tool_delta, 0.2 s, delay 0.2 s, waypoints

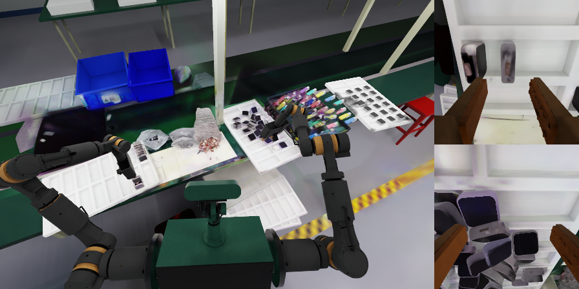R 302 899 756, -14 98 16, -89 -5 -46, 59. L -447 898 511, -1 100 2, -49 -2 87, 29. Camera 1001, 0 79 62, 100 0 0

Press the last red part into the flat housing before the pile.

R564394535508512513499 L500500500500500500499
